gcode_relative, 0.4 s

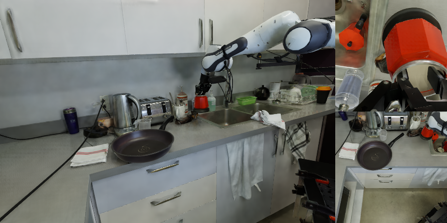R 745 -351 382, 35 -16 -92, 41 91 0, 36. Camera 355 708 573, 52 -82 -25, -85 -52 -7

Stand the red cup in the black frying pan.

G91 G1 X-0.6 Y-0.1 Z-0.4 A0.1 B0.1 C0.0 S70.1
